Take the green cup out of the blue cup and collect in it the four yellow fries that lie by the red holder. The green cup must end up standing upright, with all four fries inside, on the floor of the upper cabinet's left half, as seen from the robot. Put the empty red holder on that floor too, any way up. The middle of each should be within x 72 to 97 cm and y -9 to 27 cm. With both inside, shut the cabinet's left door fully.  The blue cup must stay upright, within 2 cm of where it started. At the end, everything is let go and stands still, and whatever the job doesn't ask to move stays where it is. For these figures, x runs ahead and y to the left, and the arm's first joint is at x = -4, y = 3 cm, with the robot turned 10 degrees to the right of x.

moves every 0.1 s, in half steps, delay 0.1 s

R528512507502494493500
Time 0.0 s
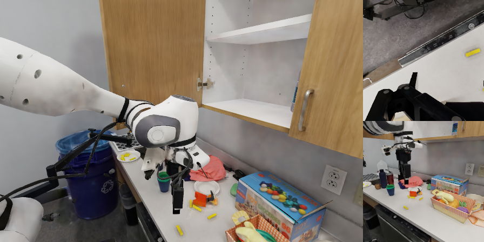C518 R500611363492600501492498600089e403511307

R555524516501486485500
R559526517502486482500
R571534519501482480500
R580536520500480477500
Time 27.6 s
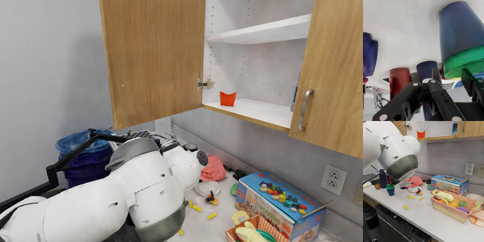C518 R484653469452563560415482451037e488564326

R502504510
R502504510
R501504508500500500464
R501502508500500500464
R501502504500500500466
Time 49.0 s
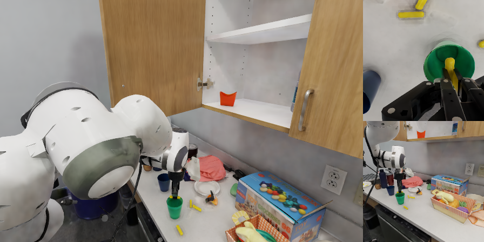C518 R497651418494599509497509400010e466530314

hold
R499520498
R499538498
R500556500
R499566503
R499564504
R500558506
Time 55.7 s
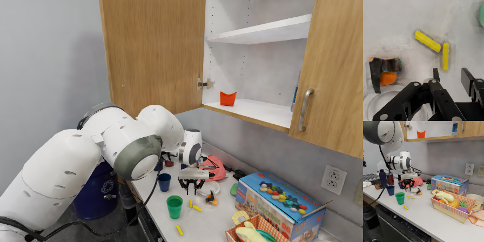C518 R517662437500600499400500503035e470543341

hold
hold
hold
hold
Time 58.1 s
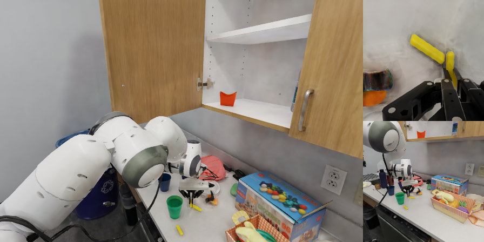C518 R516676437500600500400500501009e473550345

R497498499500500500492
R497498499500500500492
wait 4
R497470497502496499492
R497440497504490501492
R496414495509474501492
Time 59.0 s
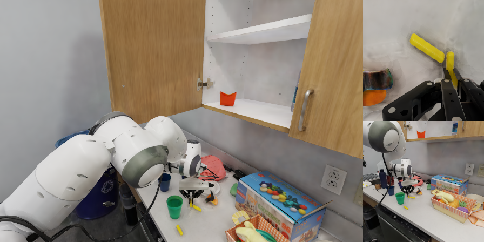C518 R516675438500600500400500501009e473549344

R495396487513460502492
R489394476514452503492
R483402470515448505492
R472420465515444505492
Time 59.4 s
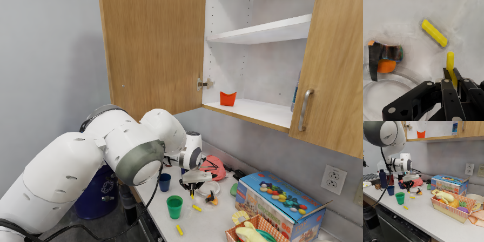C518 R517662439501600507401502484009e472543338

R465434462512442504492
R457452458511442502492
R452462456510442503492
R446474452509440501492
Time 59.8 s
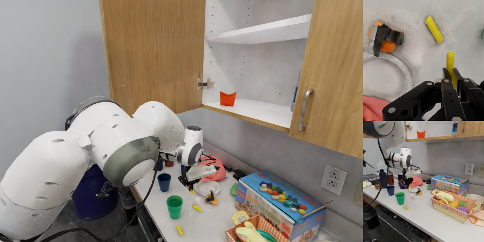C518 R514653435497599512409503458009e470538330

R443480449506440500492
R440486447506440498492
R440488445505442496492
R455488459504458499492
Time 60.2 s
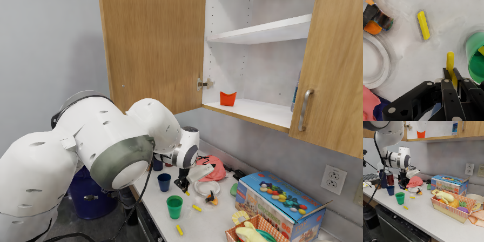C518 R508652430494599514423505436009e469534324

R461488459503462497492
R467488463503464497492
R468488465505464496492
R477488472503474497492
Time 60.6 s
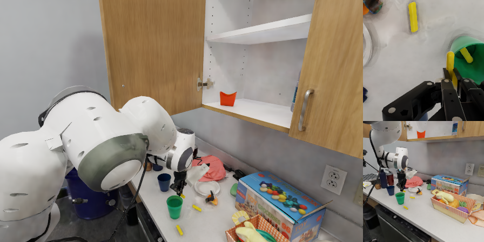C518 R501652425492599514440506420009e467531320

R480488475503476497492
R484486478503478497492
R484486480503478497492
R486486480503480497492
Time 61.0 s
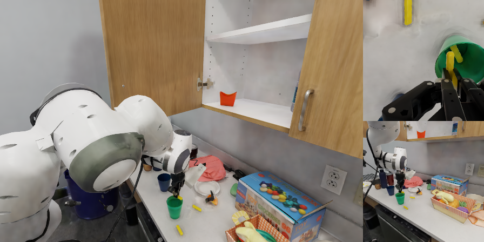C518 R498653422492599514450508414009e465530317

R488486479503480497492
R489488481503480497492
R492488484503484497492
R498486488501488497492
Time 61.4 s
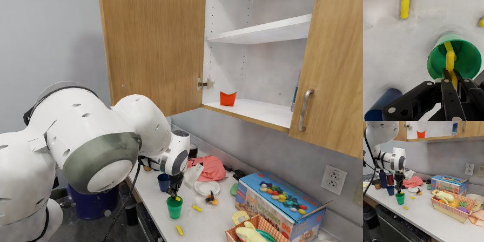C518 R495653420491599514457508410009e465529315

R501486491501492497492
R504486494501494497492
R504486494
R504486494
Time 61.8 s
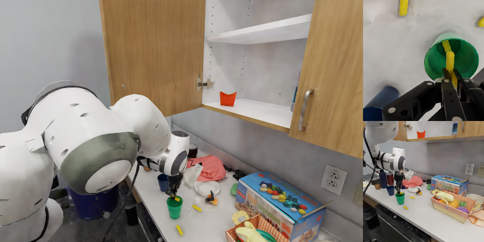C518 R494653419491599514460509409009e464529315

R504486494
R501490497
R497494499
hold
